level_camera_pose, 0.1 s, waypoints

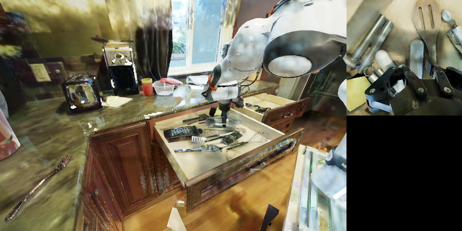R 331 474 738, 15 99 1, -36 6 -93, 41. Camera 336, -1 48 88, 100 3 0
R583619434515599501464506407041

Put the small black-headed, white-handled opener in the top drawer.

R582620435515599501465507407042
